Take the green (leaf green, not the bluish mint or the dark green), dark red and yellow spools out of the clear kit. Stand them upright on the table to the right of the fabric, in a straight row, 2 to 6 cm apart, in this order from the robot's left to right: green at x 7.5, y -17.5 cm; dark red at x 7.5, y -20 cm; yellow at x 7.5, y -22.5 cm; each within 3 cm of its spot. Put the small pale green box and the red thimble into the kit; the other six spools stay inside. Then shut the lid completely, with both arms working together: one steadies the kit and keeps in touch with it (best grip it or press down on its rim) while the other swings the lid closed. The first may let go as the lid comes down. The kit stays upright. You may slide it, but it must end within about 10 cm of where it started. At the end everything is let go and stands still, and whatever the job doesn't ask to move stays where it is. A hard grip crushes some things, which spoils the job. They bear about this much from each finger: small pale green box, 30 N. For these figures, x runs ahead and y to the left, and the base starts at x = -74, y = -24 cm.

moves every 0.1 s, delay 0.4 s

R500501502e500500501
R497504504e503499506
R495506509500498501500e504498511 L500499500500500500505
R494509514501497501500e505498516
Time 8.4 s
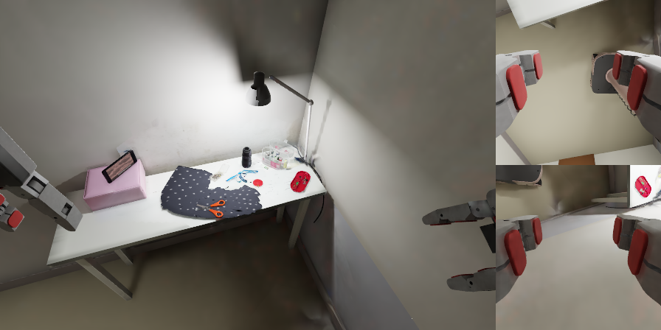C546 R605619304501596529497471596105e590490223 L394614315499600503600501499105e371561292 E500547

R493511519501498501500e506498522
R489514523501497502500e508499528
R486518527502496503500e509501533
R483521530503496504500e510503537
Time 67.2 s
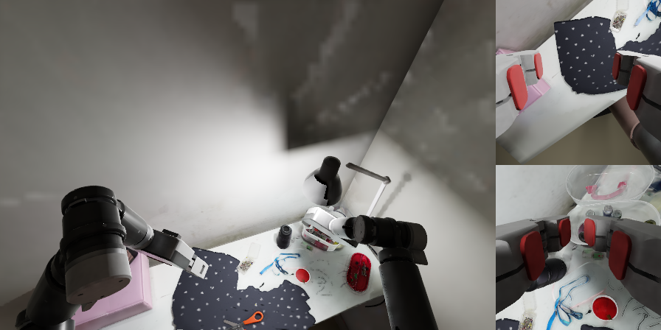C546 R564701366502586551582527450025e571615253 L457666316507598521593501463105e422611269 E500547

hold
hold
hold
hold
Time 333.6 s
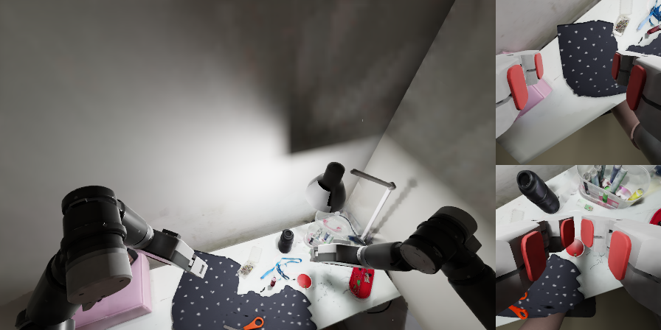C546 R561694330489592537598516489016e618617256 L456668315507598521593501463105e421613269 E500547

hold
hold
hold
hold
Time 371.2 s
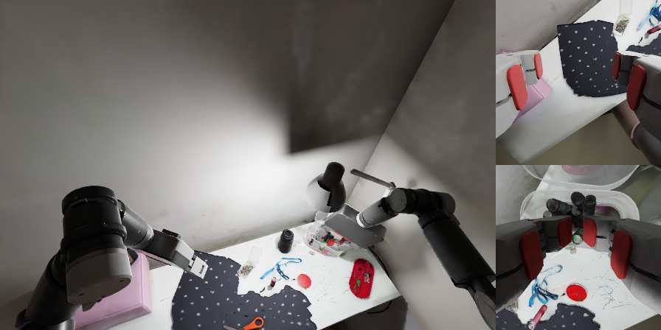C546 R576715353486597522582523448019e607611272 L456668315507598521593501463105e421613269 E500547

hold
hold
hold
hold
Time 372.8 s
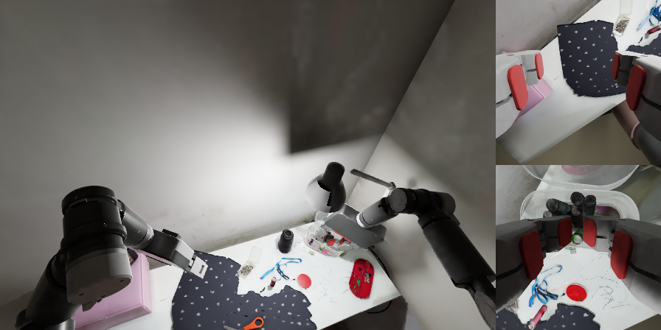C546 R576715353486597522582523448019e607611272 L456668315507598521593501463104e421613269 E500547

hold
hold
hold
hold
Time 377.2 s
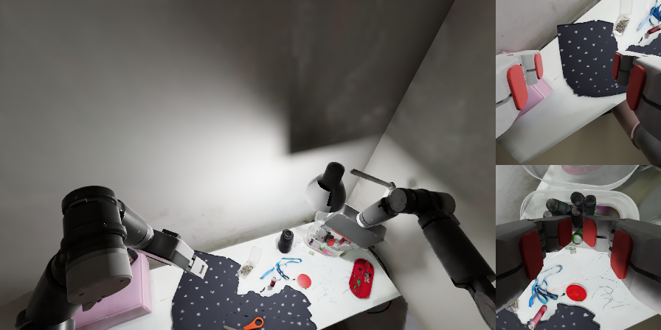C546 R576715353486597522582523448019e607611272 L456668315507598521593501463105e421613269 E500547

hold
hold
hold
hold
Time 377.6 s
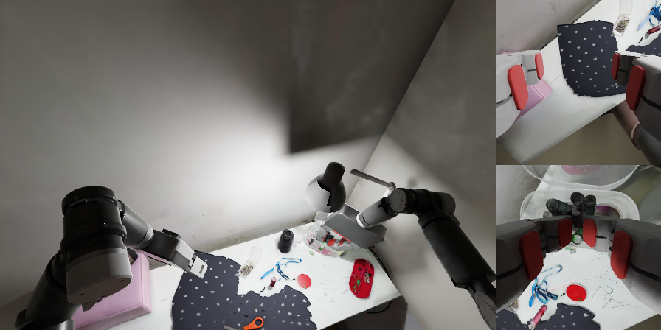C546 R576715353486597522582523448019e607611272 L456668315507598521593501463105e421613269 E500547

hold
hold
hold
hold
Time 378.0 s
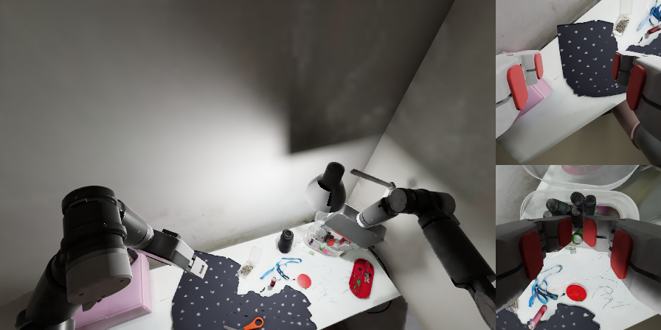C546 R576715353486597522582523448019e607611272 L456668315507598521593501463106e421613269 E500547

hold
hold
hold
hold
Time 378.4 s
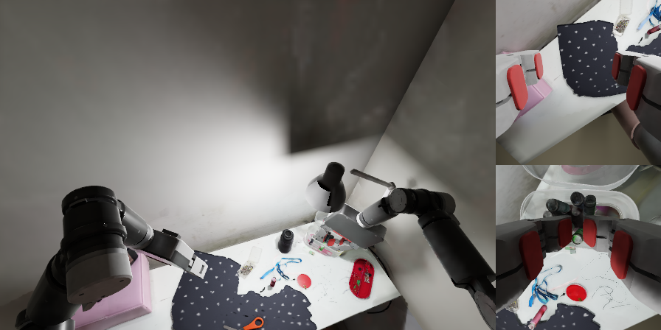C546 R576715353486597522582523448019e607611272 L456668315507598521593501463105e421613269 E500547

hold
hold
hold
hold
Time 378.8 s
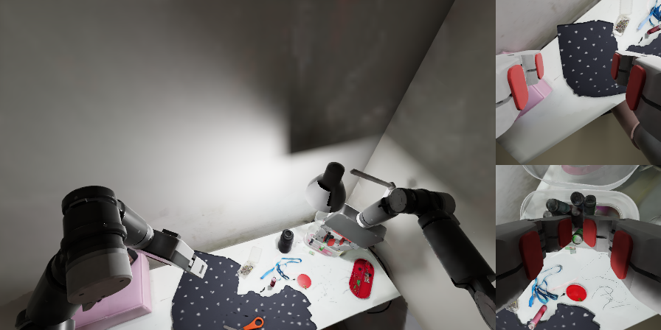C546 R576715353486597522582523448019e607611272 L456668315507598521593501463105e421613269 E500547

hold
hold
hold
hold
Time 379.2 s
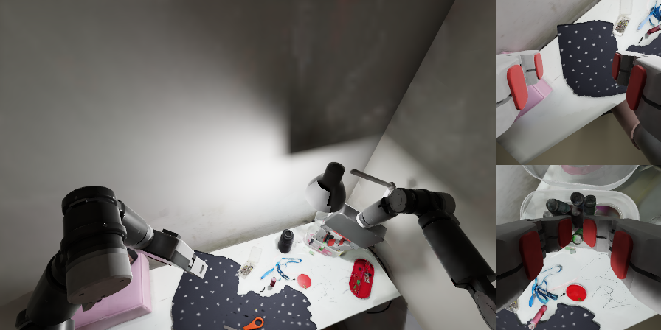C546 R576715353486597522582523448019e607611272 L456668315507598521593501463106e421613269 E500547

hold
hold
hold
hold
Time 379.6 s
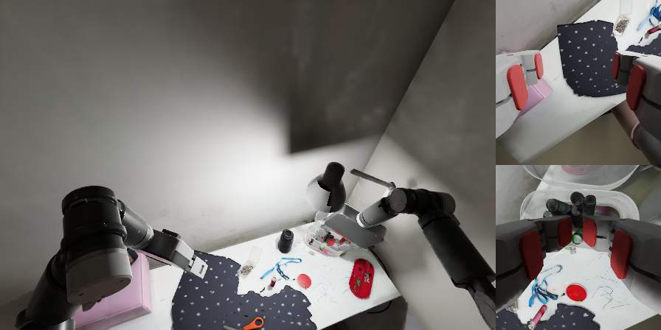C546 R576715353486597522582523448019e607611272 L456668315507598521593501463104e421613269 E500547

hold
hold
hold
hold
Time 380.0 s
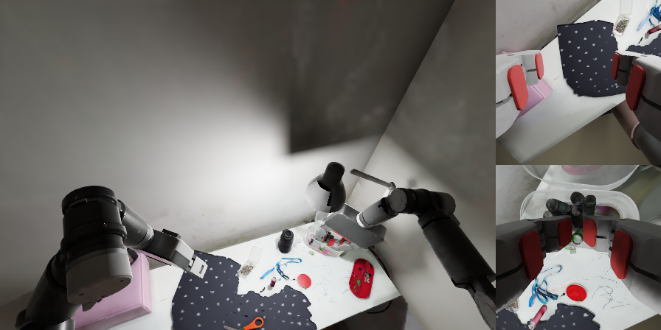C546 R576715353486597522582523448019e607611272 L456668315507598521593501463105e421613269 E500547

hold
R500498500
R500496501
R502497502
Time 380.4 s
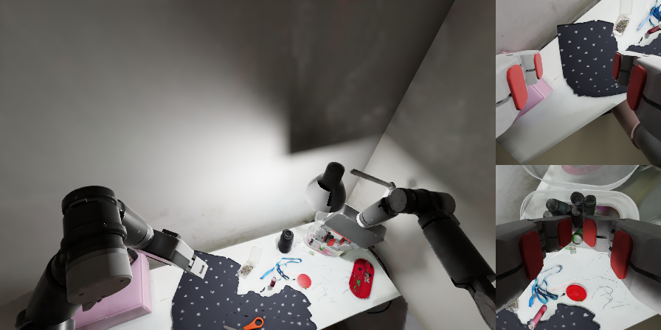C546 R576715353486597522582523448019e607611272 L456668315507598521593501463105e421613269 E500547

R502499502
R502500501
R502500501
R502500501
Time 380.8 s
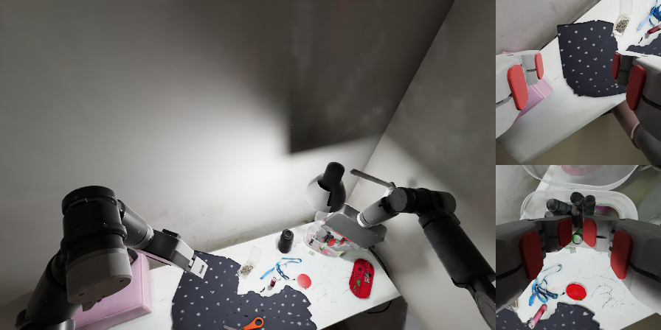C546 R576714353486597521582523448019e607611273 L456668315507598521593501463104e421613269 E500547

R502500501
R502501501
hold
R500501500
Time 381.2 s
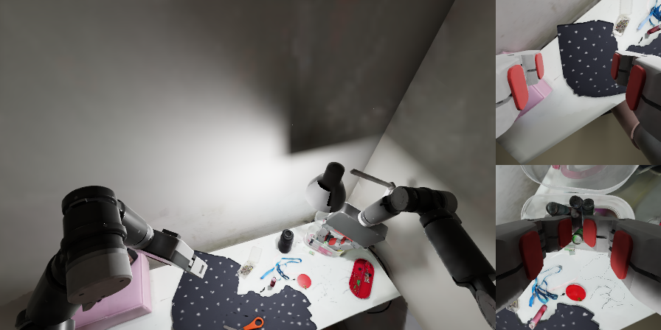C546 R577714354486597521582523448019e608610273 L456668315507598521593501463105e421613269 E500547

R500502500
hold
hold
hold
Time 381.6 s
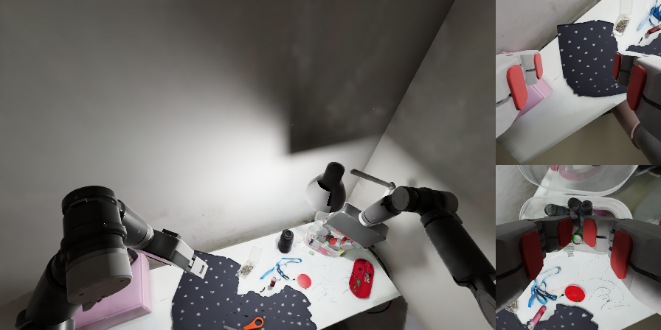C546 R578714354486597521582523448019e608610273 L456668315507598521593501463105e421613269 E500547

hold
hold
hold
hold
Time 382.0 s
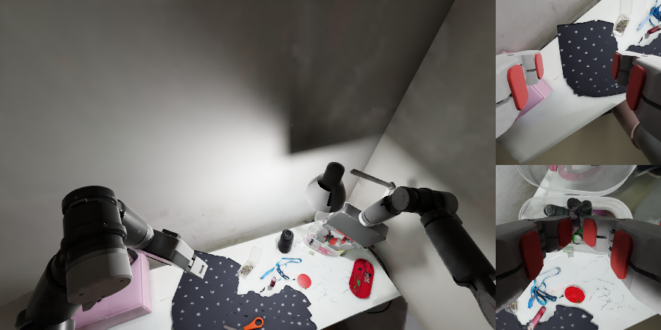C546 R578714354486597522582523448019e608610273 L456668315507598521593501463104e421613269 E500547

hold
hold
hold
hold
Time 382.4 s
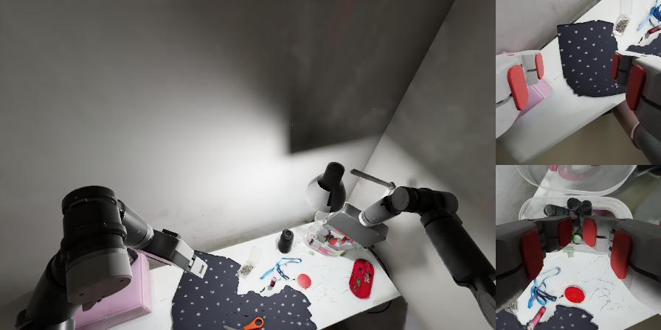C546 R578714354486597522582523448019e608610273 L456668315507598521593501463105e421613269 E500547

hold
hold
hold
hold
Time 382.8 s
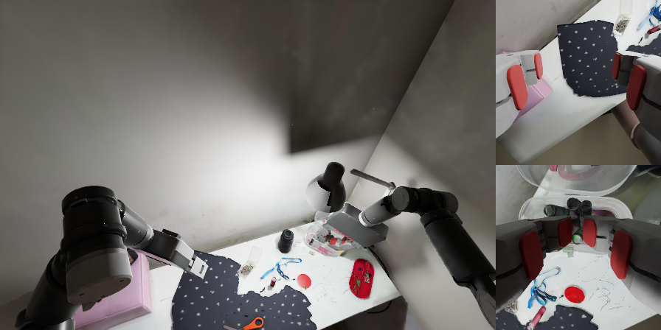C546 R578714354486597522582523448019e608610273 L456668315507598521593501463106e421613269 E500547

hold
hold
hold
hold
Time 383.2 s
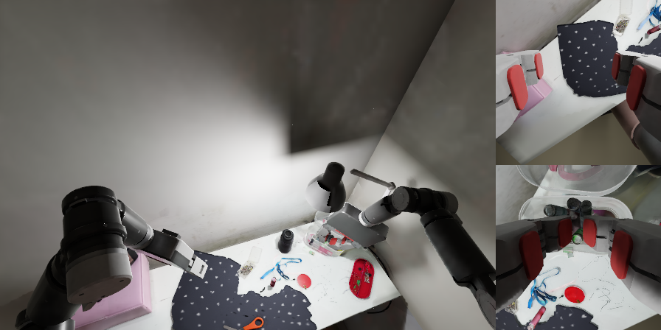C546 R578714354486597522582523448019e608610273 L456668315507598521593501463104e421613269 E500547

hold
hold
hold
hold
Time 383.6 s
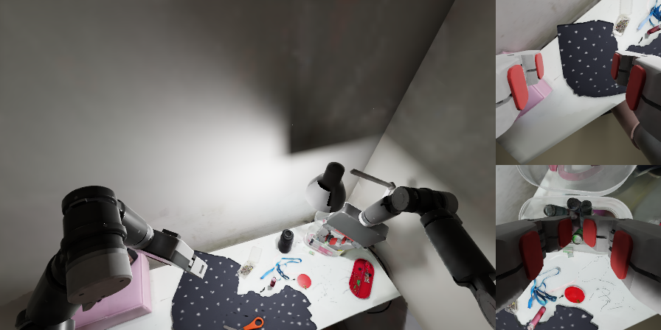C546 R578714354486597522582523448019e608610273 L456668315507598521593501463105e421613269 E500547

hold
hold
hold
hold
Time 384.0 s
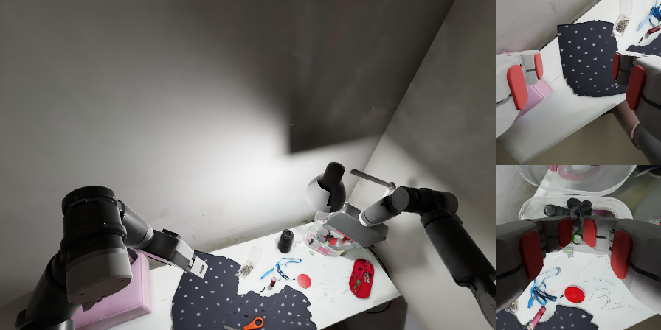C546 R578714354486597522582523448019e608610273 L456668315507598521593501463106e421613269 E500547

hold
hold
hold
hold
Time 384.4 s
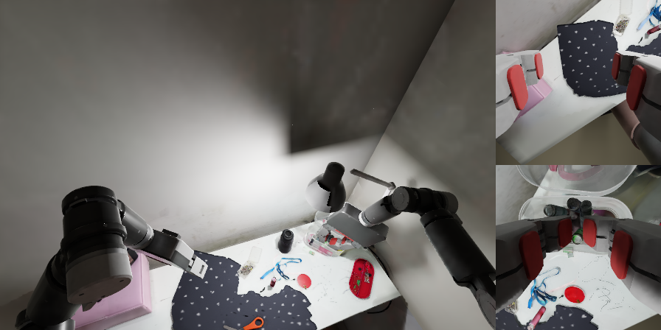C546 R578714354486597522582523448019e608610273 L456668315507598521593501463105e421613269 E500547

hold
hold
hold
hold
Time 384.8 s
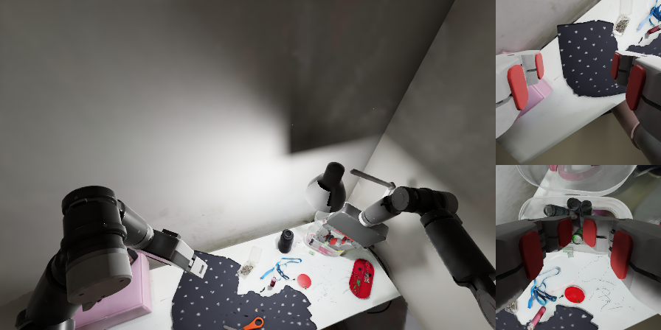C546 R578714354486597522582523448019e608610273 L456668315507598521593501463105e421613269 E500547

hold
hold
hold
hold
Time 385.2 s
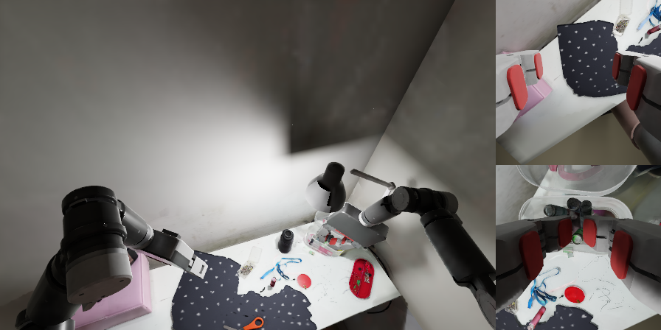C546 R578714354486597522582523448019e608610273 L456668315507598521593501463106e421613269 E500547

hold
hold
hold
hold
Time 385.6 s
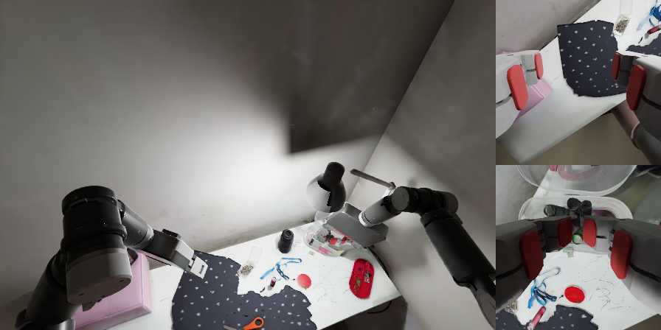C546 R578714354486597522582523448019e608610273 L456668315507598521593501463104e421613269 E500547

hold
hold
hold
hold
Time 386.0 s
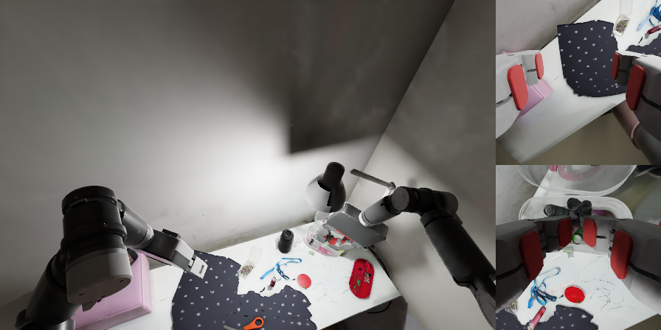C546 R578714354486597522582523448019e608610273 L456668315507598521593501463105e421613269 E500547

hold
hold
hold
hold
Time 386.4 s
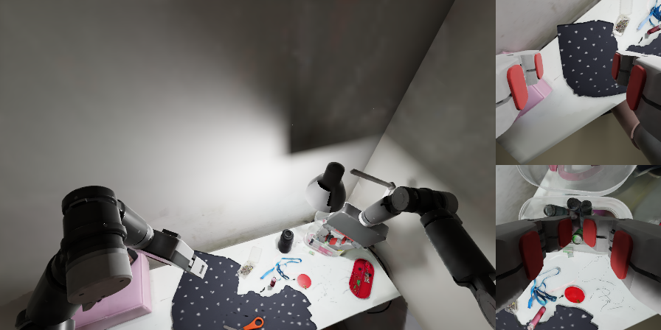C546 R578714354486597522582523448019e608610273 L456668315507598521593501463106e421613269 E500547

hold
hold
hold
hold
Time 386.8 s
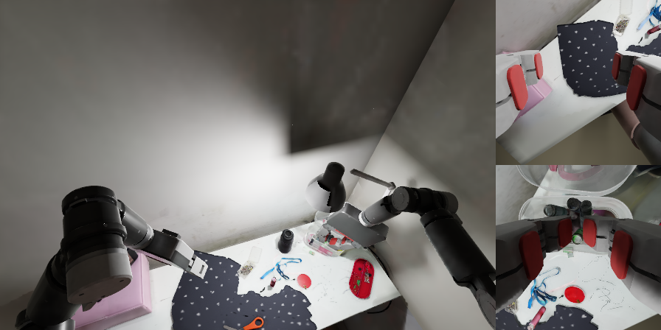C546 R578714354486597522582523448019e608610273 L456668315507598521593501463105e421613269 E500547

hold
hold
hold
hold
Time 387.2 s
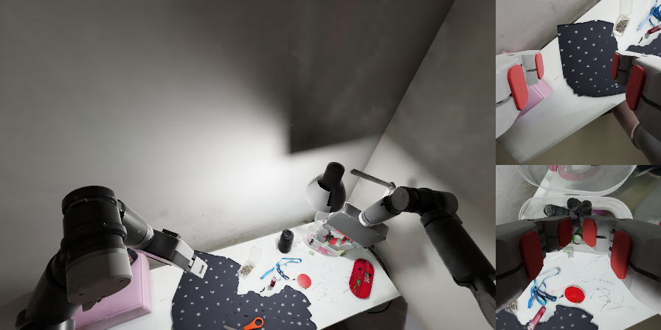C546 R578714354486597522582523448019e608610273 L456668315507598521593501463105e421613269 E500547

hold
hold
hold
hold
